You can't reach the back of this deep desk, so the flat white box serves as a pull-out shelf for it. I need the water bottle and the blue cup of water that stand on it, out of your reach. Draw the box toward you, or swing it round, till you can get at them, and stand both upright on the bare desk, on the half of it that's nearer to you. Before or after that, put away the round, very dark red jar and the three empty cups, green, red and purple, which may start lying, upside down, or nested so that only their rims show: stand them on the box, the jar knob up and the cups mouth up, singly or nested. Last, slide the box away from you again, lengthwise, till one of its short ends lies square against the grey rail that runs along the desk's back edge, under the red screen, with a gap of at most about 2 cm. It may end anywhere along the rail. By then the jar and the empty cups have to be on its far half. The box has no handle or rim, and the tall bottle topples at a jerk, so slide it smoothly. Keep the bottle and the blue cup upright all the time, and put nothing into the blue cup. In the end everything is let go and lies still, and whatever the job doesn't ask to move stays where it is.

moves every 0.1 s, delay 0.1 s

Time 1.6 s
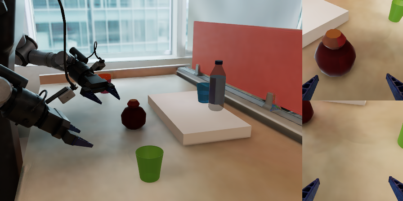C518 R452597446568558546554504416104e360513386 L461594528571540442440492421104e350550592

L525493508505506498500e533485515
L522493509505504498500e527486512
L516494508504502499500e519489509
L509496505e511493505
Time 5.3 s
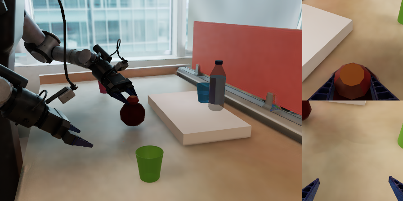C518 R452597446568558546554504416104e360513386 L483593521567543440433500426050e377547589

L502492500
L503493500
L502495501
L502496501
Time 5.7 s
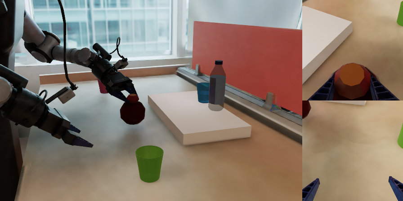C518 R452597446568558546554504416104e360513386 L483592521567543439433500426050e377547590

L503496501
L503495500
L502496500
L501497500
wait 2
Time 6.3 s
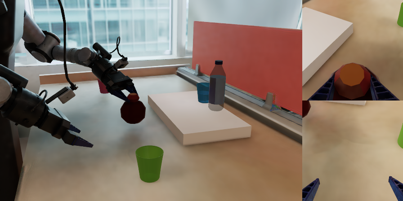C518 R452597446568558546554504416104e360513386 L484591521567543440433500426050e377547590

hold
L510497506500498500490e505498499
L534489524502492498490e515496495
L561479546504485497490e527493489
L576470560503480497490e536488484
L577464566500477498490e540484481
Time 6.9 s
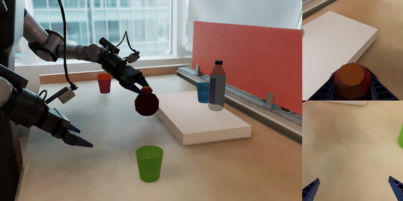C518 R452597446568558546554504416104e360513386 L497586531575543449442504419050e383545588

L567466563498477500490e539481480
L552473552497479502490e534481480
L534483536496484503490e526484483
L518492519497491502490e515489489
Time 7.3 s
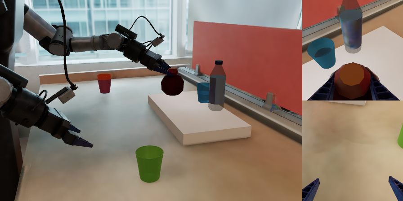C518 R452597446568558546554504416104e360513386 L527571558588541477474502403050e399538579

L506499508499497501490e506496496
L501502501
hold
hold
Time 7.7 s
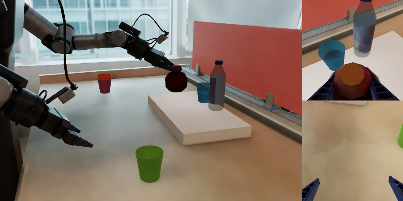C518 R452597446568558546554504416104e360513386 L530570562589542481479500402050e402535577

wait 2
L499503500
L499506500
L500510500
L499514500
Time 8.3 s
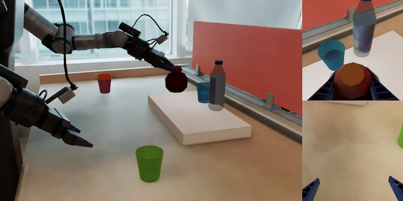C518 R452597446568558546554504416104e360513386 L530571562589542481479500402050e402536577

L499515499
L499515499
L499516500
L499515500
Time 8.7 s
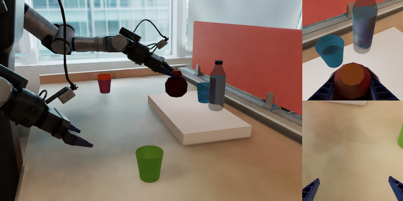C518 R452597446568558546554504416104e360513386 L530576562589542481479500402050e403536575

L500514500
L500514499
L500514500
L499514500e504495500
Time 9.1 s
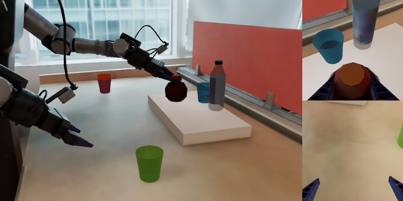C518 R452597446568558546554504416104e360513386 L530582562589542481479500402050e403536574

L499511500e503495501
L499509502
L500506501
L500505500
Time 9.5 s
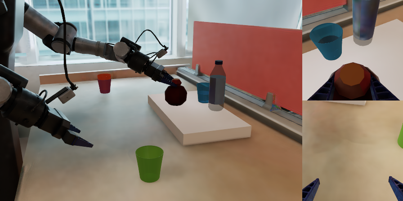C518 R452597446568558546554504416104e360513386 L530586562589542481479500402050e404535574

L500503499
L499503500
L499503500500500501532
L499503500500500501532
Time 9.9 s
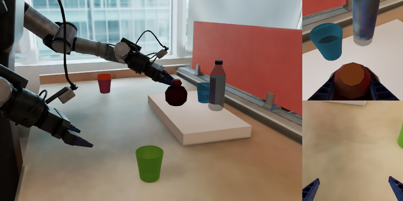C518 R452597446568558546554504416104e360513386 L530586562589542481479500402054e405534573

L498503500500500501524
L498504500500500501506
L498503500
L499502501
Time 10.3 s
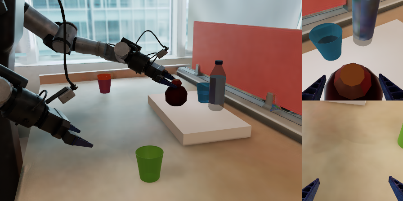C518 R452597446568558546554504416104e360513386 L530586562589542481479500402081e405534573

hold
L497500501
L495499501
L492496501
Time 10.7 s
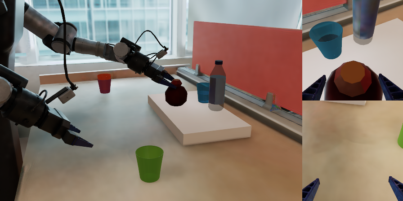C518 R452597446568558546554504416104e360513386 L529586562589543481479500402081e404535574

L490494501
L490492503
L490492503
L489492503
